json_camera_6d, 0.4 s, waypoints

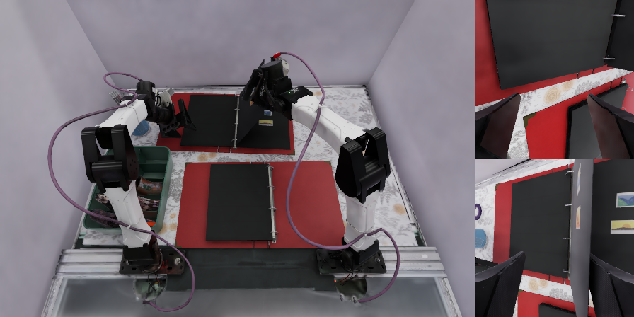R 53 -211 880, -29 -39 88, 88 26 40, 66. L -198 -106 956, 52 7 85, 82 -30 -48, 80. Camera 852, -2 -52 -86
{"right": {"position": [0.053, -0.211, 0.880], "rotation": [0.381, -0.886, -0.265, 0.879, 0.258, 0.400], "gripper": 0.066}, "left": {"position": [-0.198, -0.106, 0.956], "rotation": [-0.222, -0.951, 0.215, 0.822, -0.301, -0.484], "gripper": 0.080}}

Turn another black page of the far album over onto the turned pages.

{"right": {"position": [0.074, -0.229, 0.879], "rotation": [0.401, -0.855, -0.330, 0.889, 0.277, 0.365], "gripper": 0.065}, "left": {"position": [-0.116, -0.159, 0.852], "rotation": [-0.547, -0.837, 0.010, 0.604, -0.403, -0.688], "gripper": 0.080}}
